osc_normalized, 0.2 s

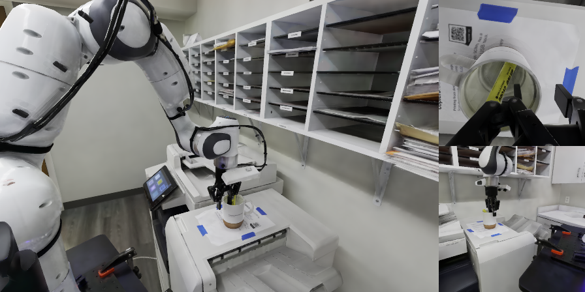R 555 8 105, -3 0 -100, -96 28 3, 46. Camera 11 -466 592, 70 64 -32, 68 -74 0

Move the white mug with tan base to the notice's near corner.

[0.006, -0.002, -0.001, 0.000, 0.000, 0.000, -0.03]
